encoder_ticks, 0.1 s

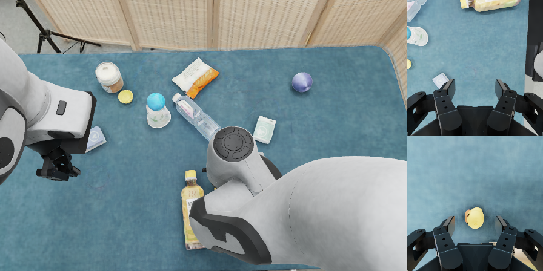R joints 17 9 12 -155 -7 163 73, 347 -41 42, 0 0 -100, -99 -14 0, 60. L joints 0 -40 1 -154 -1 113 44, 327 251 299, -2 -2 -100, -100 -4 2, 60. Camera 166 -6 836, 38 3 -93, 8 -100 0
2241,2145,2188,285,1968,3907,2878,60,2049,1590,2059,295,2037,3334,2551,60

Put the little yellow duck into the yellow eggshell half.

2233,2083,2207,278,2024,3852,2836,60,2049,1590,2059,295,2037,3334,2551,59
